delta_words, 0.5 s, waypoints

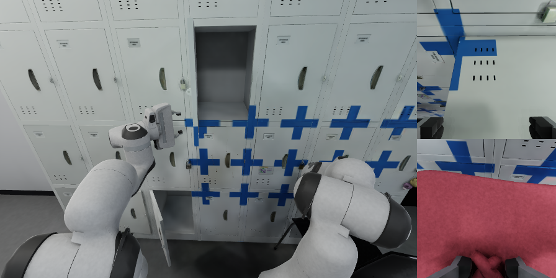R 576 717 702, -1 98 19, 100 0 2, 27. L -138 311 775, 84 0 54, 0 -100 0, 78. Camera 1015, -1 45 89, 100 1 0

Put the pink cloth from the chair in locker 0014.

R left 65 up 66 away 7 tipaway 6 ccw 2 tipleft 2 close 27 L up 8 away 13 tipaway 0
